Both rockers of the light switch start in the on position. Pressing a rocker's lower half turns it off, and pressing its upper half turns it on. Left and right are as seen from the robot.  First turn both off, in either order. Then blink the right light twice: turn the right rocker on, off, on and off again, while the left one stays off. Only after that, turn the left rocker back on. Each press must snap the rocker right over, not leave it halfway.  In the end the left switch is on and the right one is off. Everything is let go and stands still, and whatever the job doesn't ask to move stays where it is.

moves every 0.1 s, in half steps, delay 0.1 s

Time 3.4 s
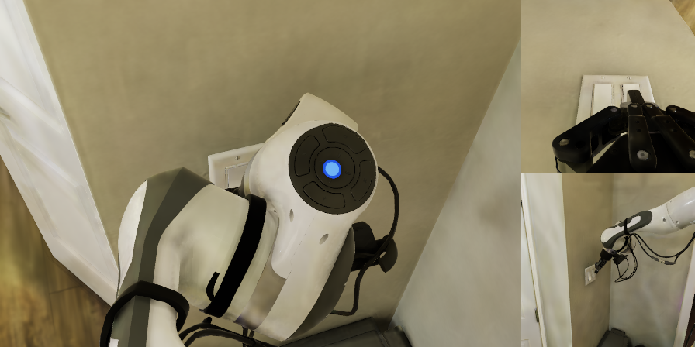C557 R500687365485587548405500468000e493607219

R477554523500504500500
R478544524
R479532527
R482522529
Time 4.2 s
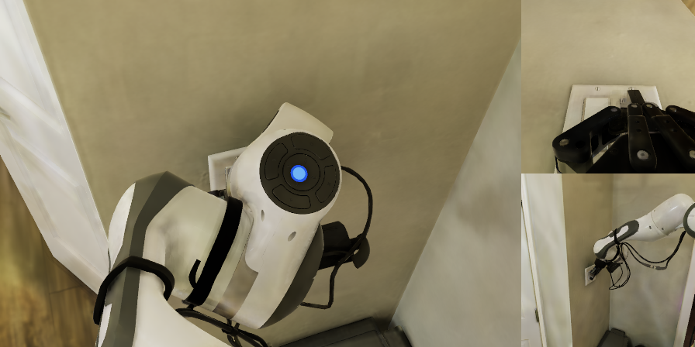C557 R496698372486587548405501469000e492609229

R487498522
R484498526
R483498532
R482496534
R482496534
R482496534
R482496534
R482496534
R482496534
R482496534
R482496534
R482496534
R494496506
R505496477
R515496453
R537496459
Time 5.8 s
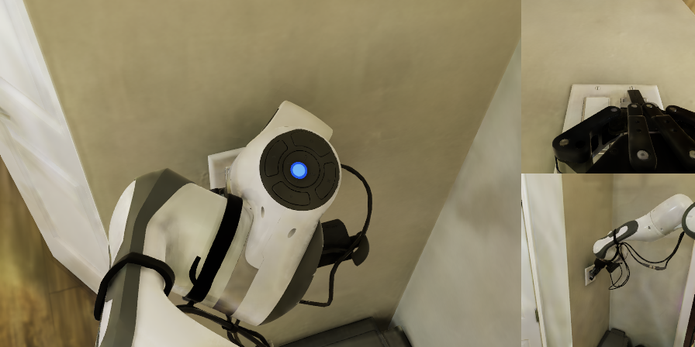C557 R497698372486587548405501469000e492609230

R555496468
R556496489
R547498503
R526498507
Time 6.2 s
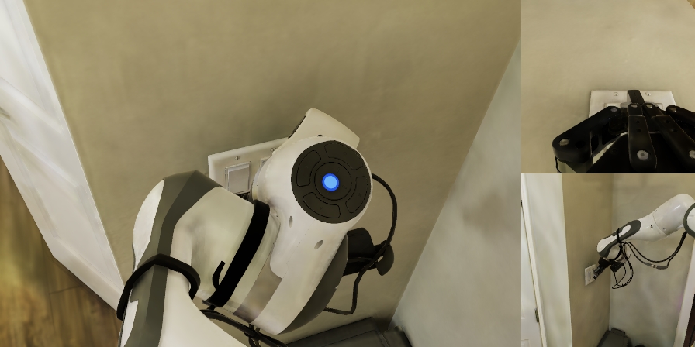C557 R504698370486586549404501471000e493609228

R507500519
R496502526
R492502525
R490502524
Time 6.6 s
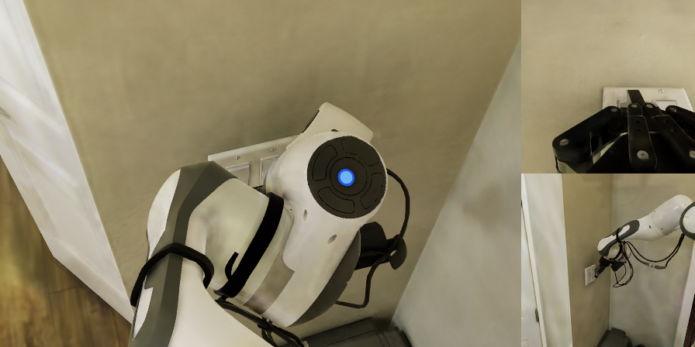C557 R507697373487586550404502471000e493609230

R486502519495498504500
R484502518495500504500
R482500517
R482498522
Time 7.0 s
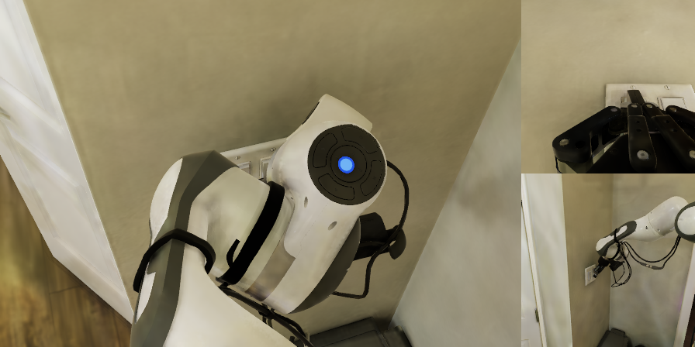C557 R507698376487586549404502471000e493610233

R480498525
R480498525
R480498525
R480498525
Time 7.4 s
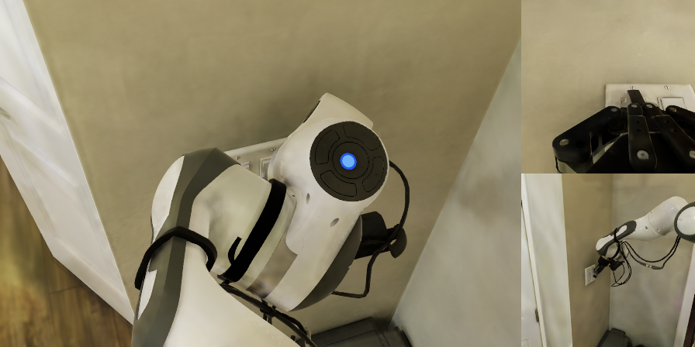C557 R507698376486586548404501471000e493610233

R480498525
R480498525
R480498525
R480498525
R480498525
R490496497
R498494468
R504492447
R502466450
R498438457
R487436483
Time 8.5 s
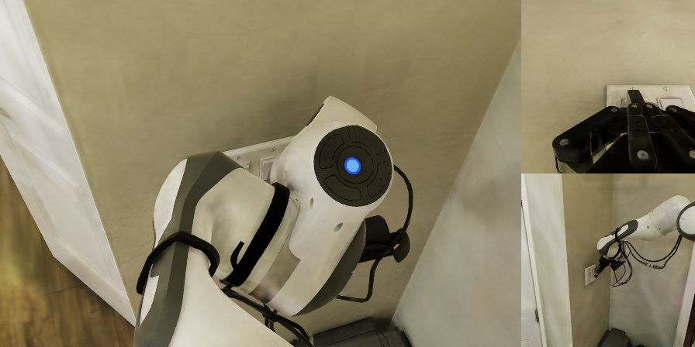C557 R508696374486586549404501472000e494610232

R480448502
R481470512493500500500
R485488514491500499500
R486500515491502499500
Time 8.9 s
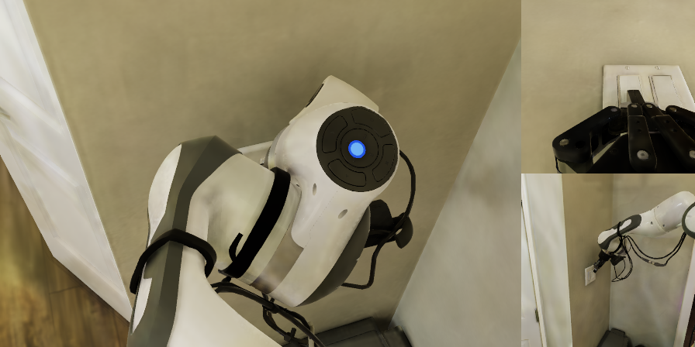C557 R507688375485585551405501470000e494609229

R487502518494502499500
R487502522494502499500
R485502528
R482502534
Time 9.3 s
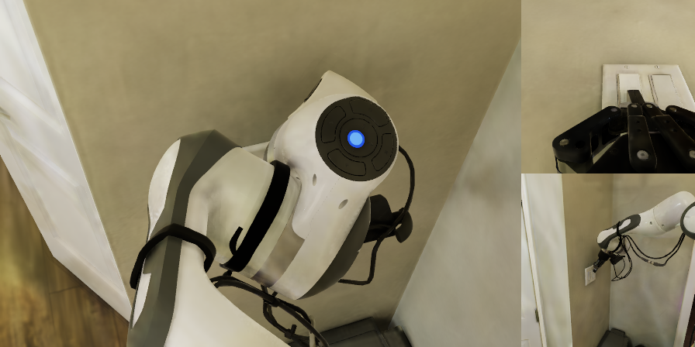C557 R506688375485586549405501470000e494609230

R482502538
R489504510
R500506481
R507508453
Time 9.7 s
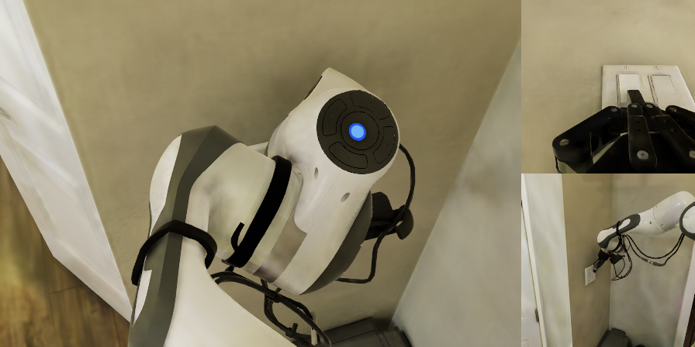C557 R506688375485586548405500469000e494609230

R508508449
R506532455
R502552466
R492556493
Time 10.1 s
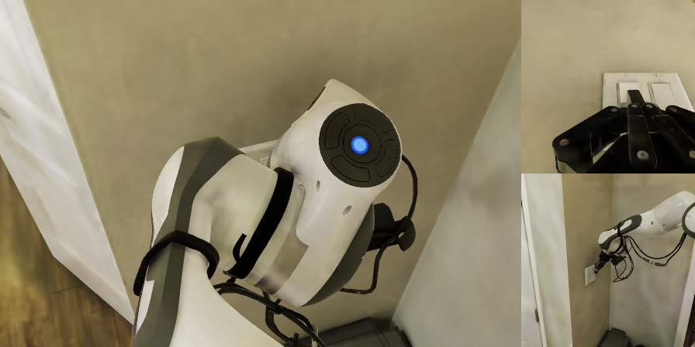C557 R508691372485587548405500470000e494609229

R485548517
R482530526
R482516529
R485504528
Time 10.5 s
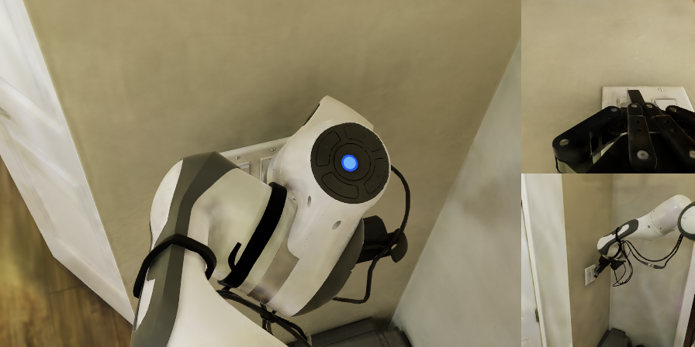C557 R507697373486587547404500471000e493610231

R489498526
R487496525
R485496528
R485494533
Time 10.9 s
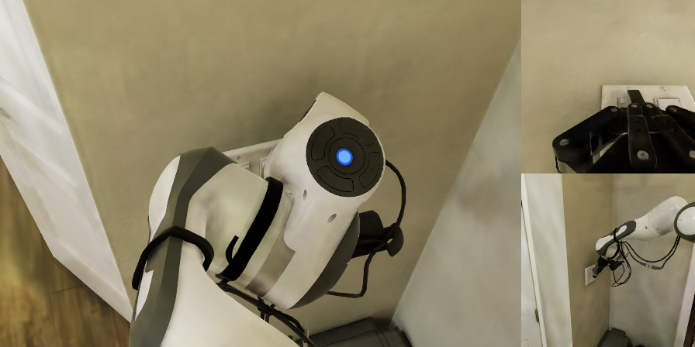C557 R506698375486587547405501470000e493610233

R482494538
R492494509
R500492481
R508490451
R510490448
R507464453
R499438467
R489438491
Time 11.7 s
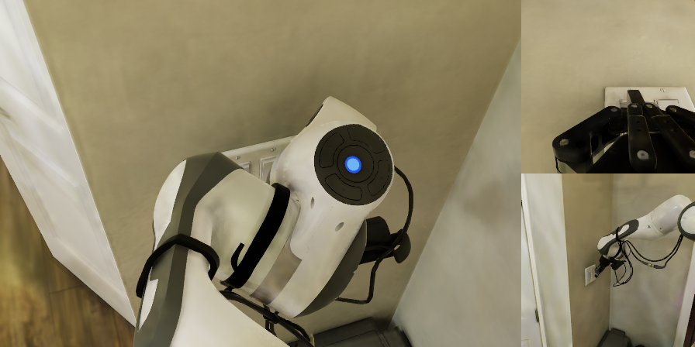C557 R508696373486587548404501471000e494610231

R482450510
R483470516
R483488516493502500500
R486500515493502500500
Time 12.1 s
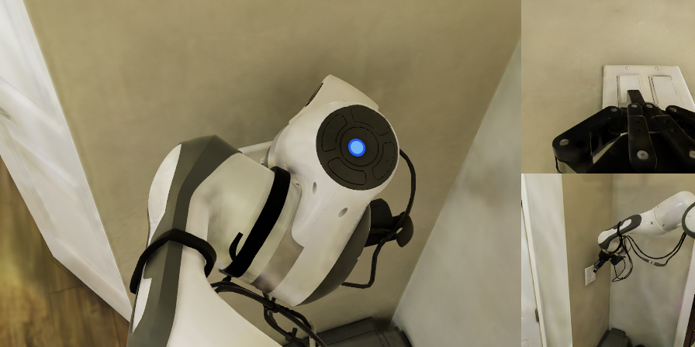C557 R507688375485585550405501470000e494609229

R487504518493502500500
R487502522494504499500
R485502528496504500500
R482502534
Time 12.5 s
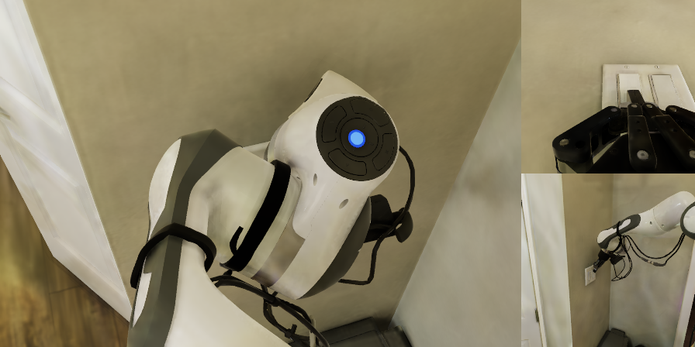C557 R506688375485586549405500470000e494609230

R482502538
R489504510
R500506481
R507510453
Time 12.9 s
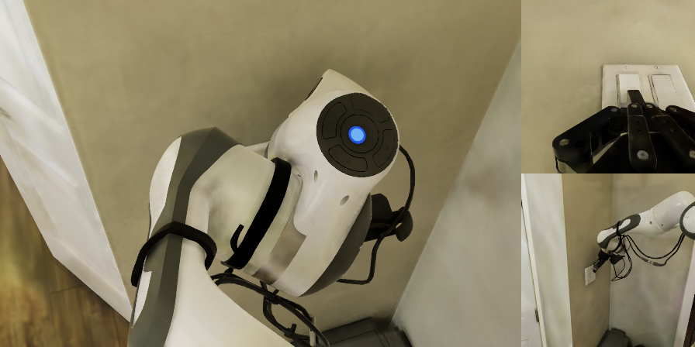C557 R507688375485586548405500470000e494609230

R508510449
R505530456
R500544469
R497552482
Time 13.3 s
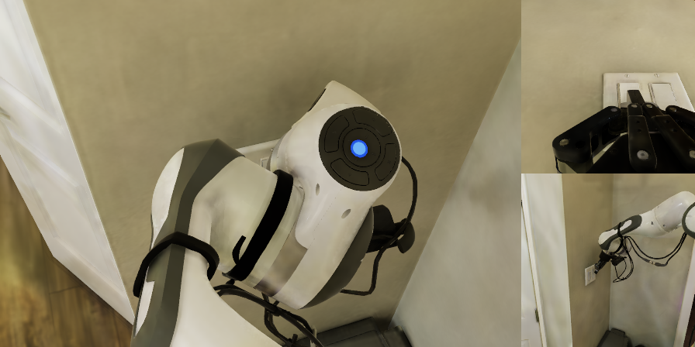C557 R508691373485586548404500471000e494609229

R492544498
R486532512
R483520520
R483510516
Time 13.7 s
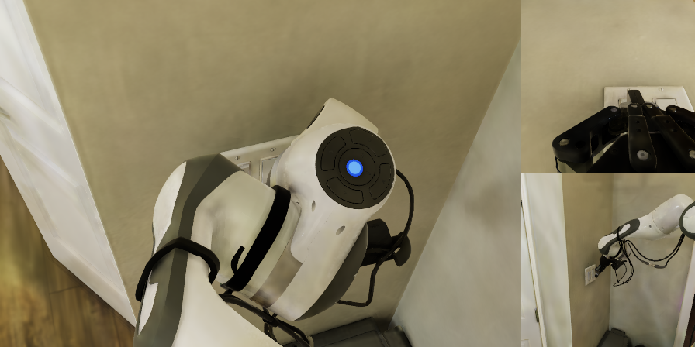C557 R508697372486587548404500471000e494609230

R487502518
R489498519
R489498522
R487498522
